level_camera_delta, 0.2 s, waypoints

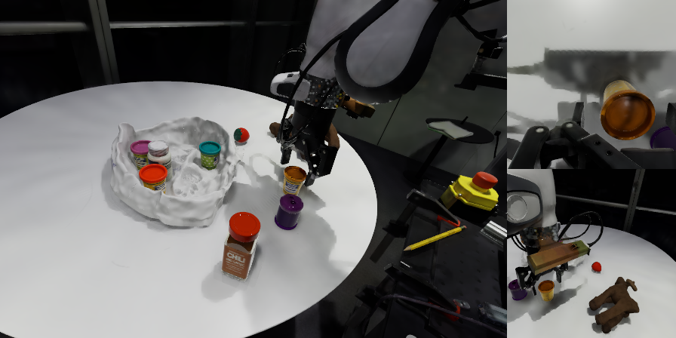R 139 314 435, 1 100 0, 52 0 -85, 77. Camera 366, 8 58 81, 99 -14 0

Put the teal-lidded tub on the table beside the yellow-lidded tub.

R504488497500500500499
